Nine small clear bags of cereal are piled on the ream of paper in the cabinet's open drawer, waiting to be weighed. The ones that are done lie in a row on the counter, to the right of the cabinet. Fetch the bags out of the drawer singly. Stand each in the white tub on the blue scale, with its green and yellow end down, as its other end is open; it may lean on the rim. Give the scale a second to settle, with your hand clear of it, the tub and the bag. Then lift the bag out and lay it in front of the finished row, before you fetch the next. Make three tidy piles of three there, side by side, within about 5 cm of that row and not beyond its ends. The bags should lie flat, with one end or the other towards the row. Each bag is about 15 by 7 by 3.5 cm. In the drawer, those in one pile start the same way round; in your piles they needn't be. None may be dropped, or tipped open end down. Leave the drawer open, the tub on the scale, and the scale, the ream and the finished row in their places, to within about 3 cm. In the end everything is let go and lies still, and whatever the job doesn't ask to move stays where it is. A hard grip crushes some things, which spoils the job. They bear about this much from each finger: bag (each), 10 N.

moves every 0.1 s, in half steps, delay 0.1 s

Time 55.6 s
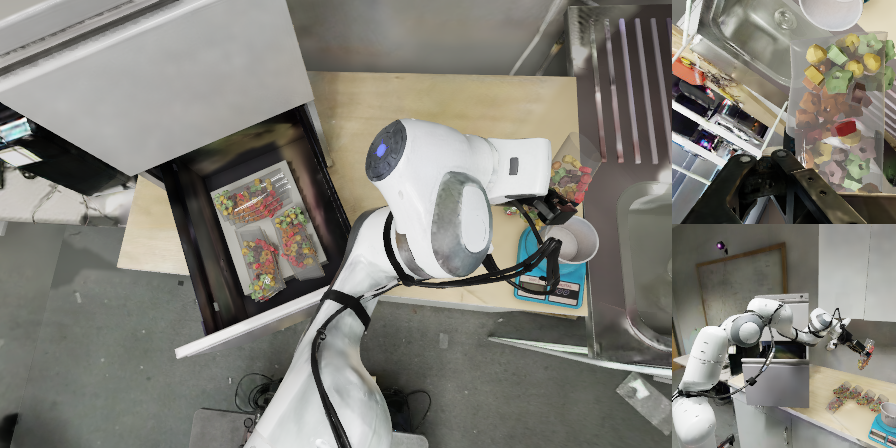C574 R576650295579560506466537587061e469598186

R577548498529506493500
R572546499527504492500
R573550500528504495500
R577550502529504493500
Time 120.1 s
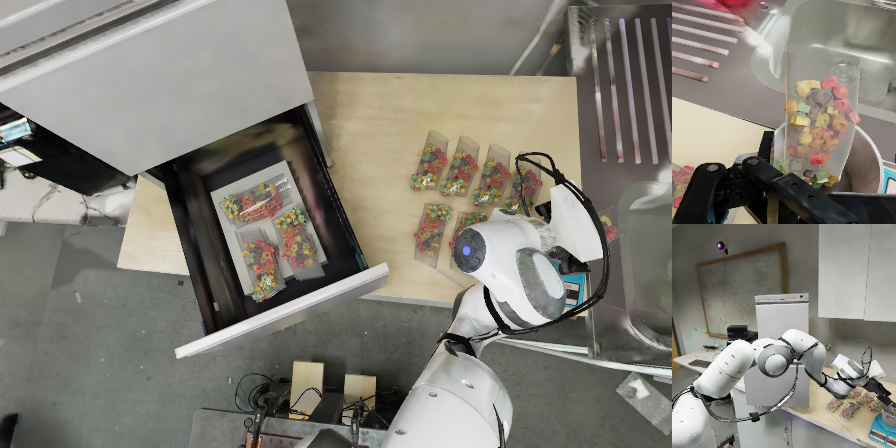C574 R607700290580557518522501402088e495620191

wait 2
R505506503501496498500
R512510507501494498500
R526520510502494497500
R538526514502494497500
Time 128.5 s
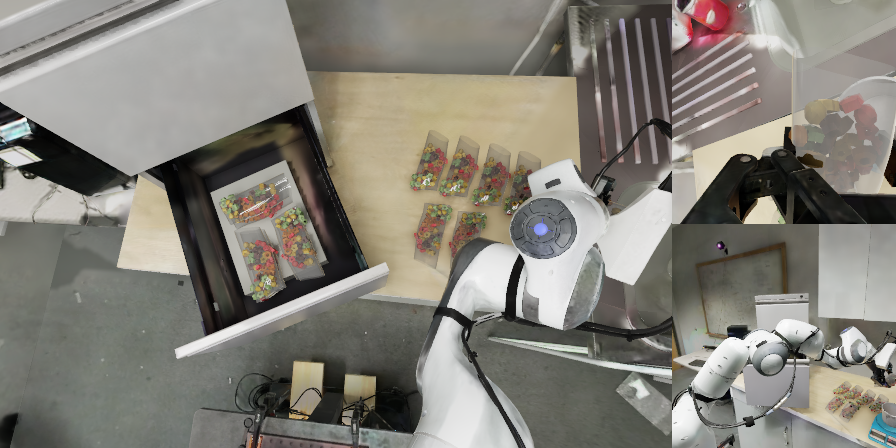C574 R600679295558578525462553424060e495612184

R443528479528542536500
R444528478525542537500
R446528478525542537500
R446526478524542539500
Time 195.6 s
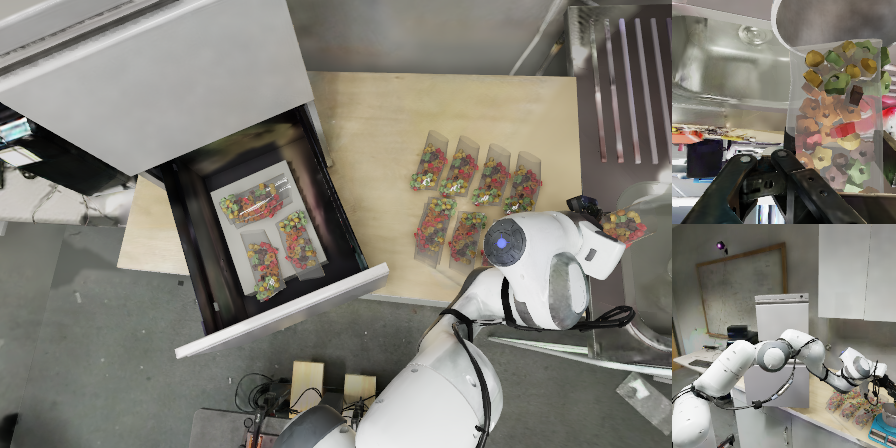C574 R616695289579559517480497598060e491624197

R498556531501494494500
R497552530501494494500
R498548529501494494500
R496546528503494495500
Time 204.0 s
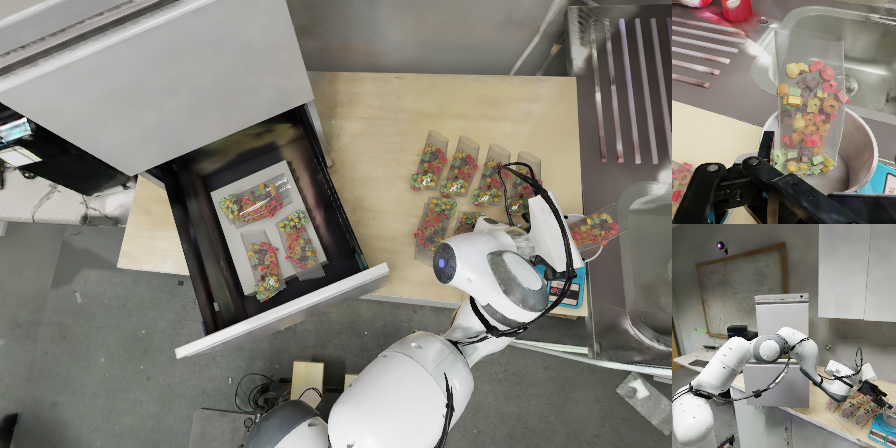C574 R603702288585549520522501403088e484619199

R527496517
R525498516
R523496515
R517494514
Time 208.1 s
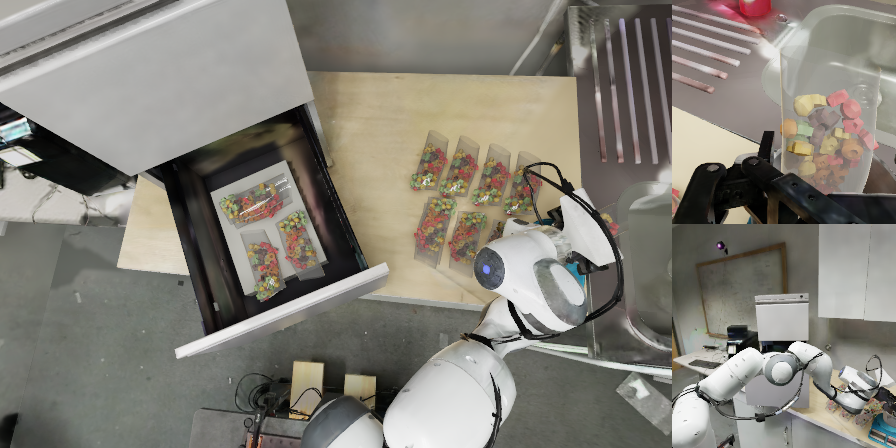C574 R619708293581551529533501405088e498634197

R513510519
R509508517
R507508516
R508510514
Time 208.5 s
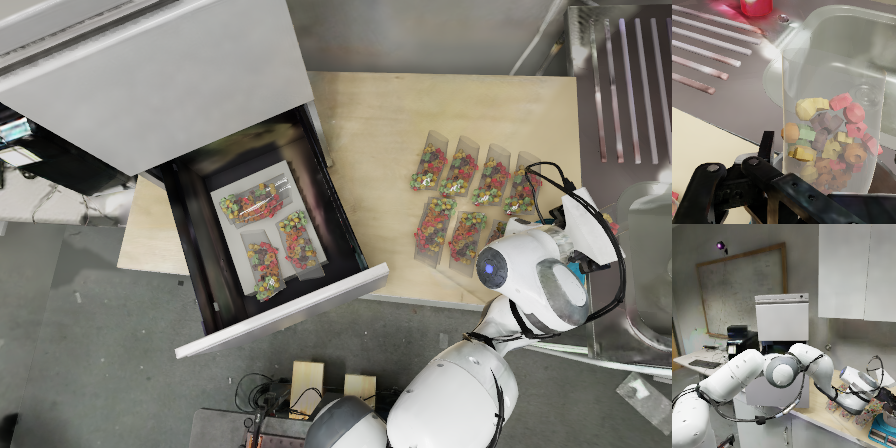C574 R619708294581551529533501406088e499636197

R507510513
R506508510
R503504506
R500498504
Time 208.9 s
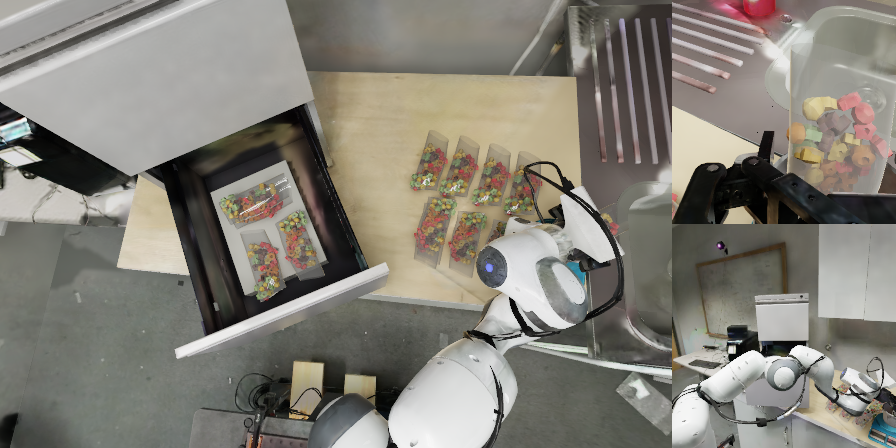C574 R620710295581551530534500406088e500638197

R499496502
R497496501
hold
hold
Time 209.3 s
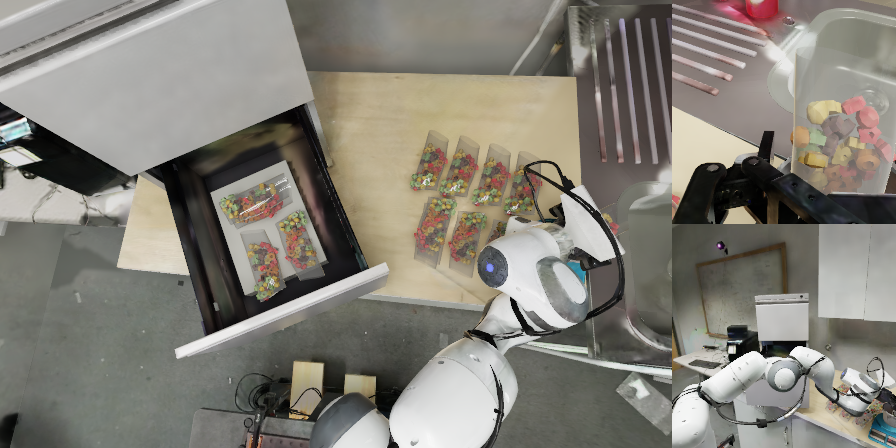C574 R621709296581550530535501406088e500639197

hold
R497500496
R497500496
R497500496
R497500496
R497500496
R497500496
R497500496
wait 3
R499498497500502500472
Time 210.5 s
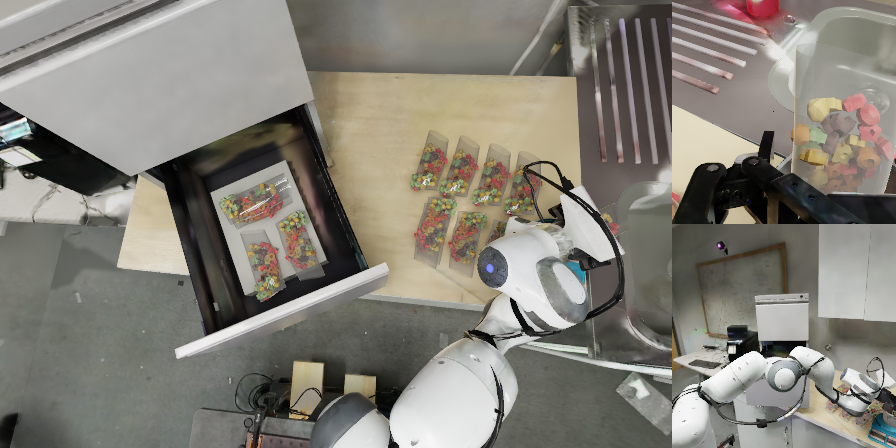C574 R620709296581551531535501406088e500639197

R499496497500502500472
R498498499500502500475
R497498498500500500485
R497500498500500500495
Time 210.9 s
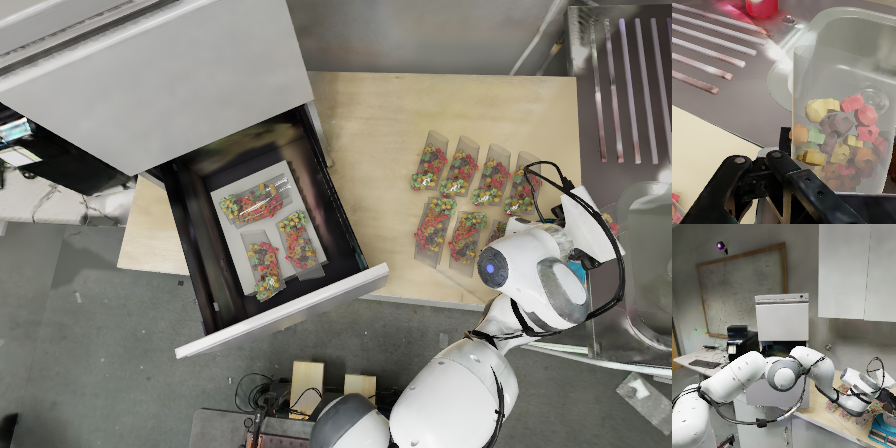C574 R620709295581551530535501406060e500639197

hold
R496490500
R496480500
R494452499
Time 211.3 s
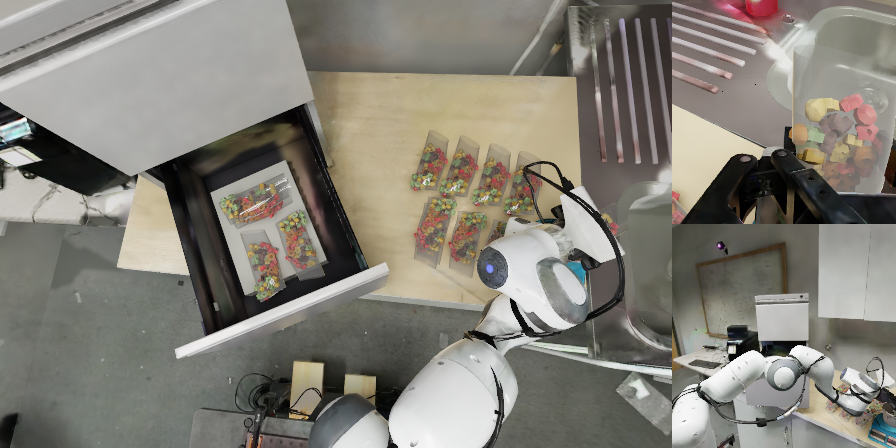C574 R620708295581551530535501406060e499637197

R493426496
R490392494
R486368492
R486402492
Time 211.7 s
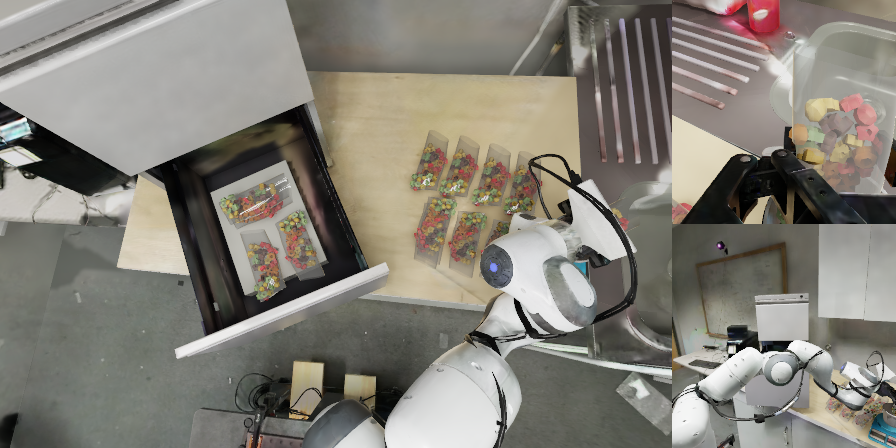C574 R619695296581549532536502407060e498631195

R488444489
R492488489
R497512489496504503500
R502514492
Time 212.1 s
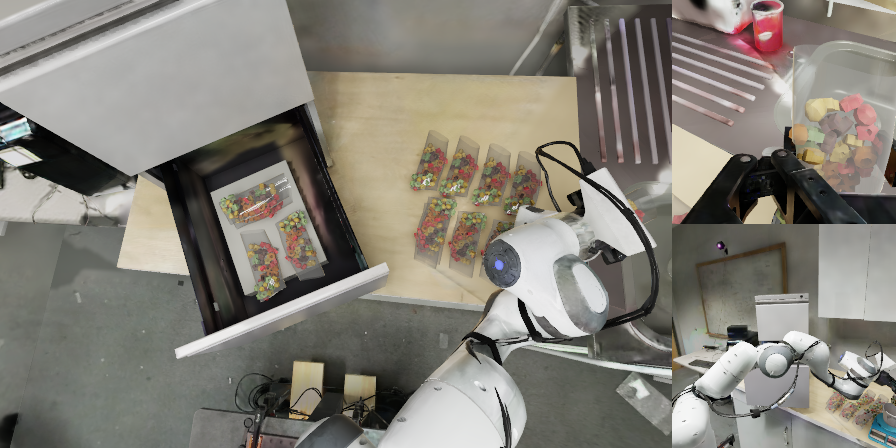C574 R617687295581549532536502407060e496624193

R505508496
R504500500
R504496500
R506496501
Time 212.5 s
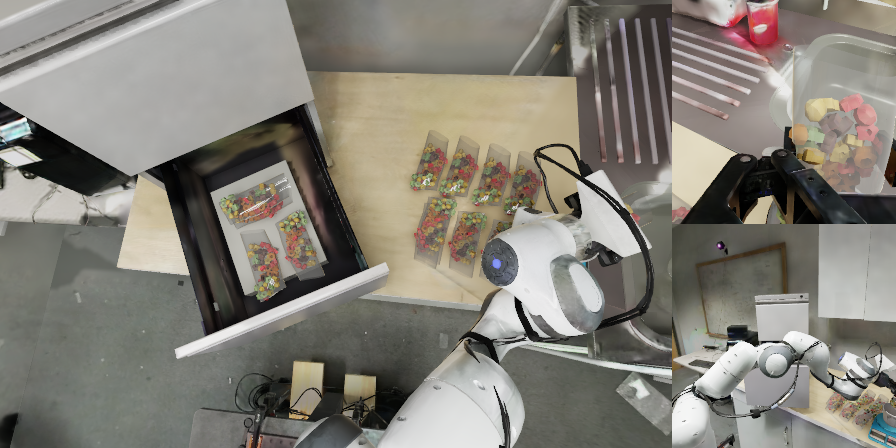C574 R617688294581550530534501406060e495624193

R506494501
R505494503
R505494503
R503496504
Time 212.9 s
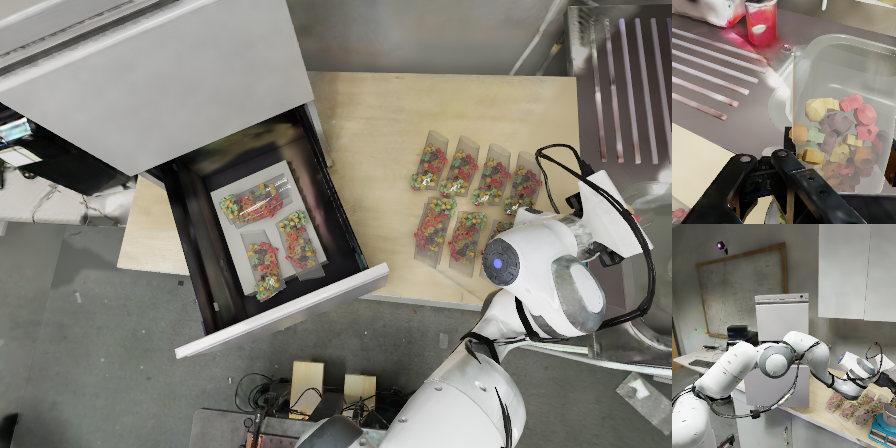C574 R618688294581550530534501406060e496624193

hold
hold
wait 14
R497466501506502501500
R494430503511502504500
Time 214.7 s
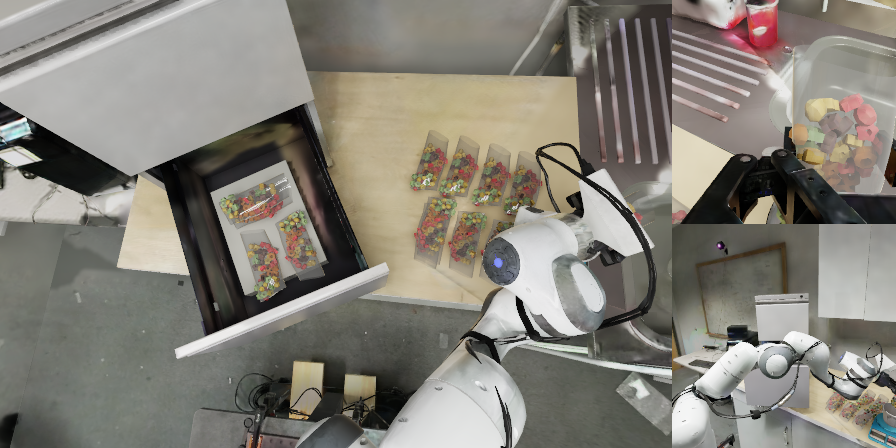C574 R618687295581550530534501406060e496624193

R485430506526508510500
R476442505537510516500
R470474504546514521500
R464502503550514526500
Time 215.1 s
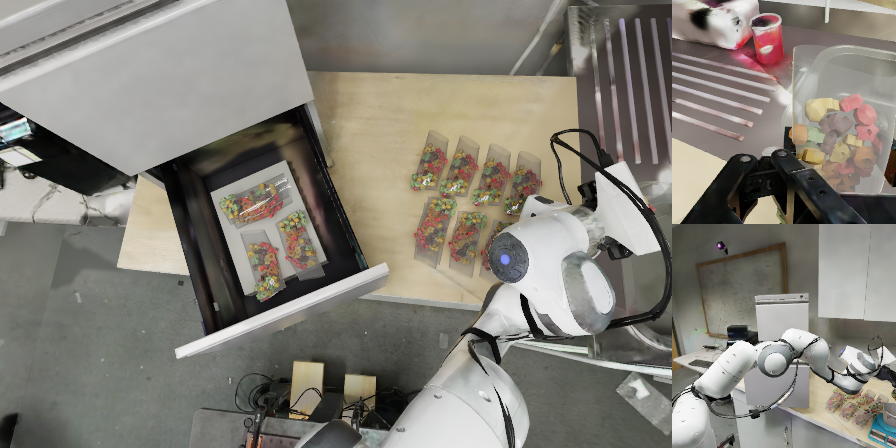C574 R617678297581548534529517406060e495622192

R462522502549514532500
R463526500549516535500
R463524500548516536500
R462522502547516538500
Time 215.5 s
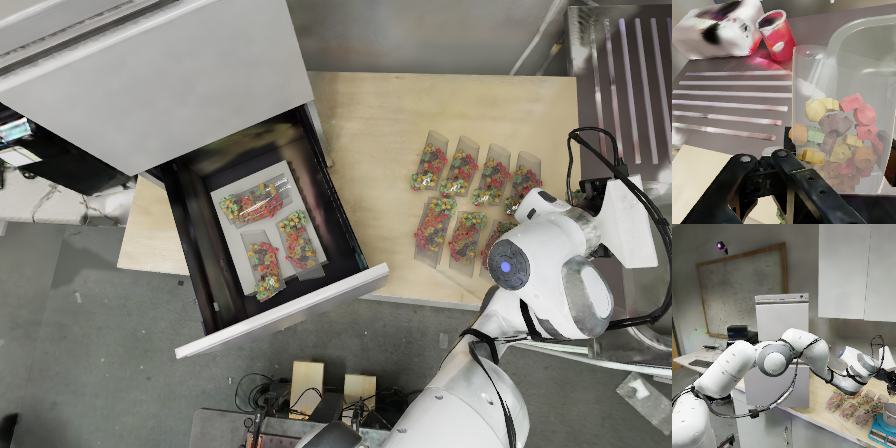C574 R614681299577551539518542411060e496622192

R462522502544516541500
R462522502543518542500
R460522498542518544500
R456520496542518544500
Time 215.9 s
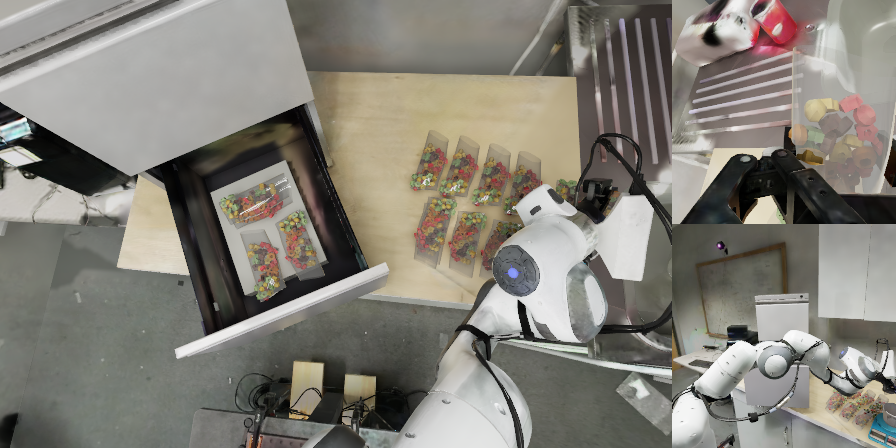C574 R611685301570556543500561421060e497622190

R453520494539518545500
R449518489538518547500
R445514487535518547500
R442510485534518546500
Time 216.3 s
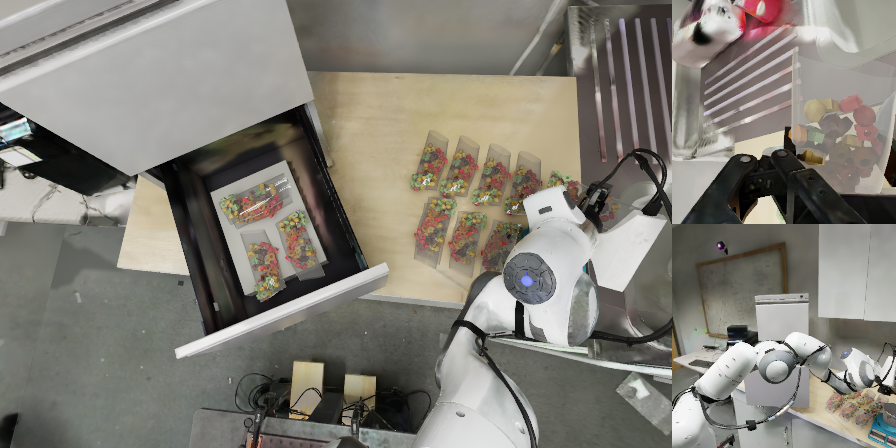C574 R608689302562562548478572434060e500621187

R438508483531520547500
R435508482528520548500
R431508480524522550500
R429508476519524552500
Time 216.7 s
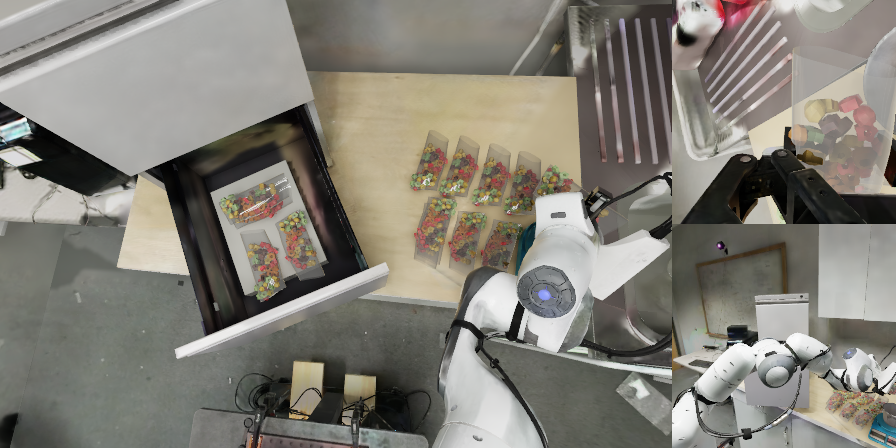C574 R602691302552567553455574450060e502619182

R428506473514524552500
R425502474513526551500
R423500473510526552500
R423500473506528551500
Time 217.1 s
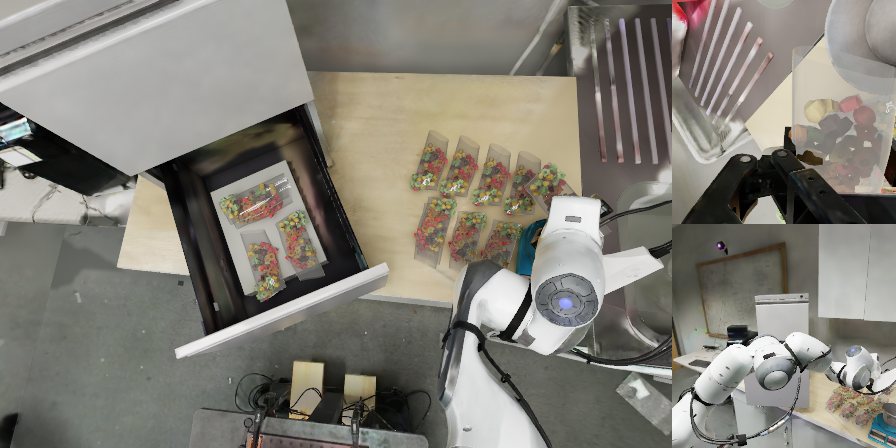C574 R596692300540574555432564463060e503616178

R421500474501530551500
R422500475499530550500
R420500475496532548500
R421500476494534547500
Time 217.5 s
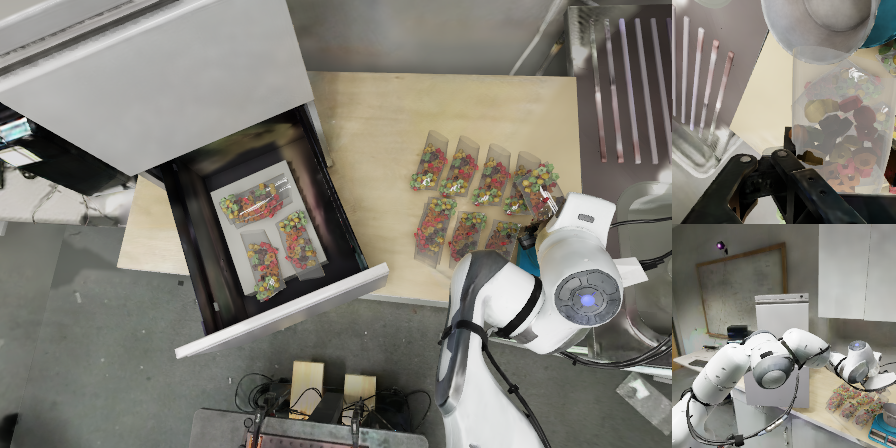C574 R587692299527581552414544475060e502613175

R421502476491536545500
R422502479489538544500
R422506484486540541500
R422506488485542540500
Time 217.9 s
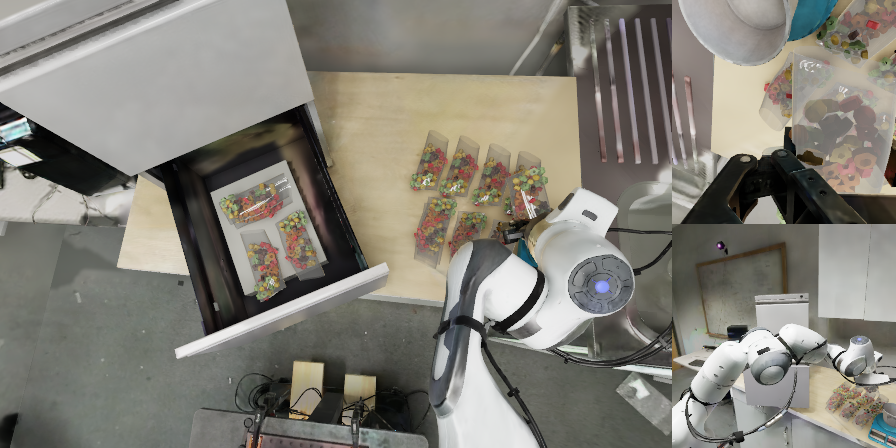C574 R577694298514588546403521490060e500611176

R424512492482544536500
R429514492479546534500
R430528493476548530500
R432540494475548527500
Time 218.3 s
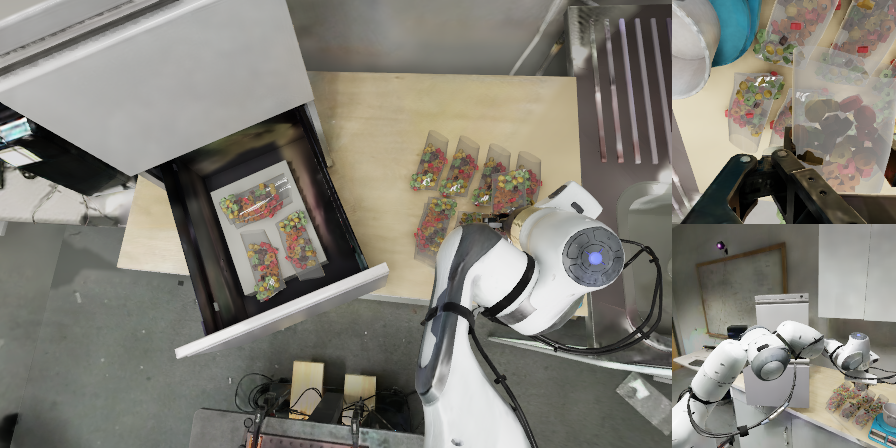C574 R566697299504593536400501509060e497611179

R446560490479538520500
R459578486486528513500
R476582482489522508500
R483590470494516503500
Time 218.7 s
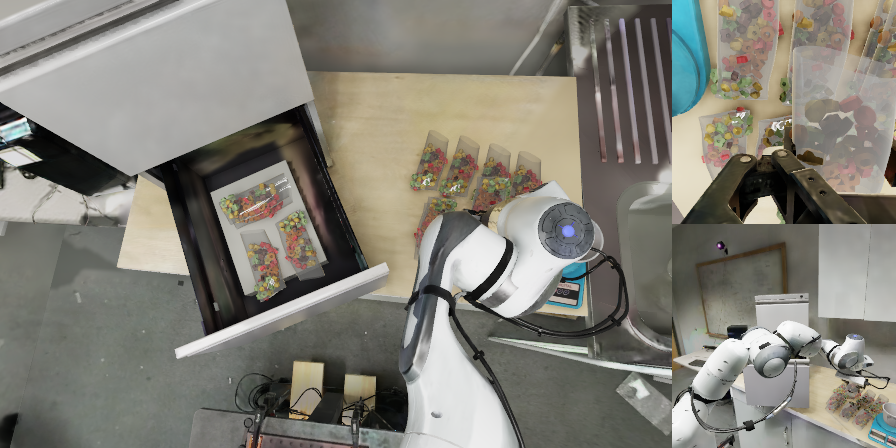C574 R558706298499596528403492523060e496612183

R487584465496512500500
R487570463497508498500
R487558465497506496500
R487546470499506497500
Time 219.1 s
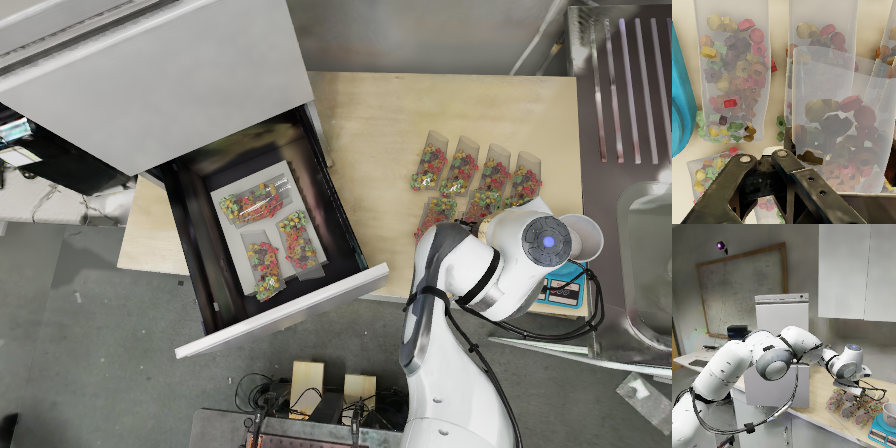C574 R556718295498596527404491526060e497614184

R490538474499506497500
R491532474499506497500
R494524478499504497500
R496520482499504497500
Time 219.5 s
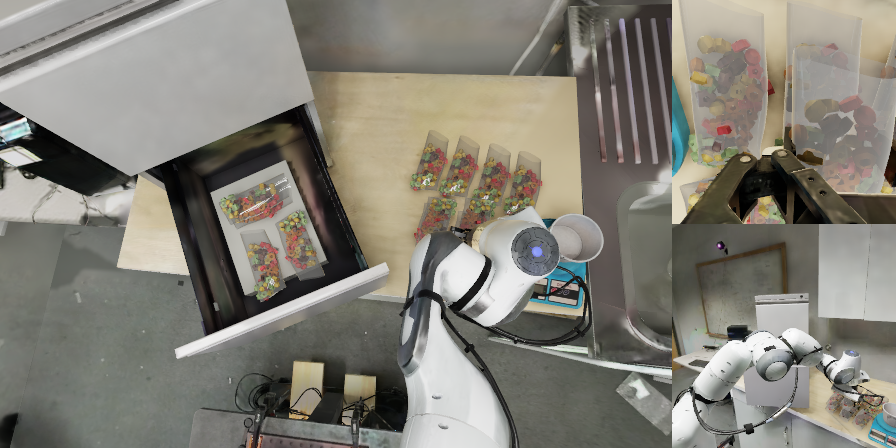C574 R555723293499596527404491526060e498615184

R497520485
R497520485500504496500
R496522486
R496524486
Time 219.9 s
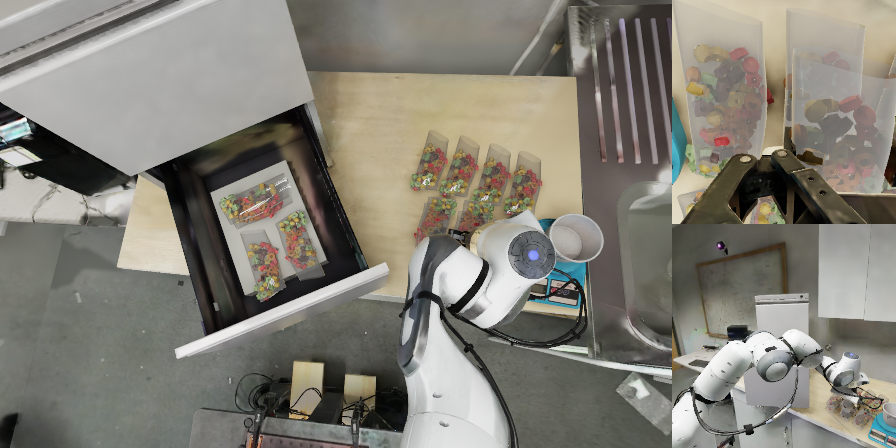C574 R555726293499596527404491527060e498615184

R496518486
R498512487
R500506488
R500504488
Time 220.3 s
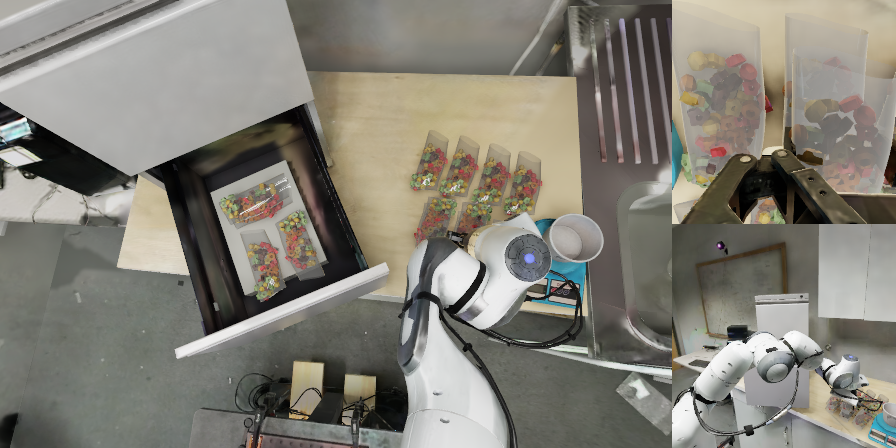C574 R554728293498596527404491527060e498616184

R500502488
R500502488
R498502487
R497498489
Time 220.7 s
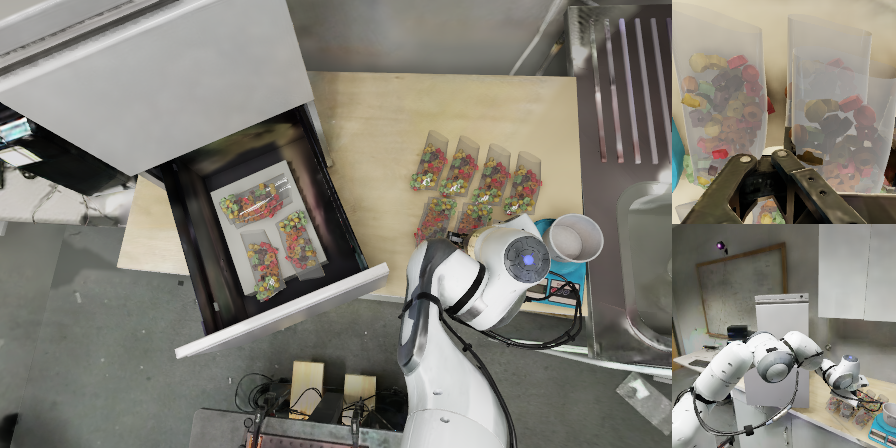C574 R555729292499596528404492527060e498616184

R496494491
R497492494
R498492495
R500496496
